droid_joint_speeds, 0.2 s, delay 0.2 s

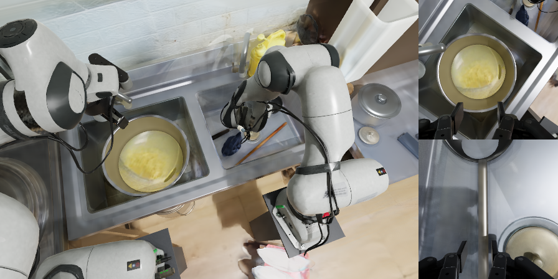R joints -4 57 7 -126 32 199 47, 506 -347 44, 22 -9 -97, -96 -19 -20, 36. L joints -10 -37 -3 -144 -7 112 45, 368 198 581, 7 -11 -99, -82 -58 1, 49. Camera -31 50 1196, 38 -13 -92, -32 -95 0

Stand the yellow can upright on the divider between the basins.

[-0.56, -0.96, 0.25, -0.57, -0.06, -0.65, -0.26, 0.60, 0.00, 0.00, 0.00, 0.00, 0.00, 0.00, 0.00, 0.44]
